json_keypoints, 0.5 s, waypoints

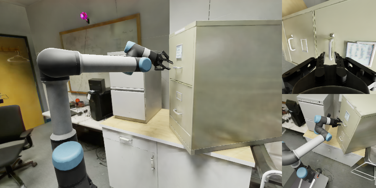R 620 -218 554, 60 -68 -43, 29 -32 90, 30. Camera -253 -555 592, 81 53 -24, 54 -84 -5
{"arm": {"points": [548.8, -136.8, 605.3, 613.3, -210.1, 531.3, 627.6, -226.1, 576.6]}}

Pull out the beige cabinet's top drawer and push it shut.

{"arm": {"points": [570.1, -155.3, 593.4, 634.5, -228.8, 519.5, 648.8, -244.9, 564.9]}}
